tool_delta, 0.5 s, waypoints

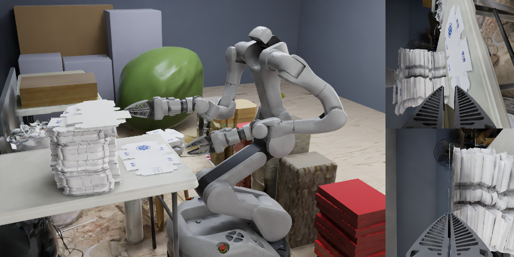R -290 527 1677, -96 0 -28, 0 100 1, 1. L -16 724 1697, -95 31 1, 31 95 -1, 24. Camera 814, 0 34 94, 100 0 0

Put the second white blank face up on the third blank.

R501487486500499500499 L476482485495513498541
